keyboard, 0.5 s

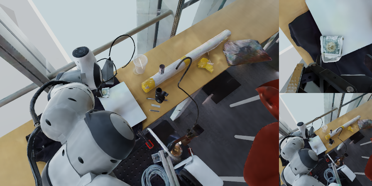R -225 849 418, 4 100 0, 10 0 -99, 88. Camera 967, 0 91 42, 100 0 0

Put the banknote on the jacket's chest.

> a15 r2 w5 j1 x1
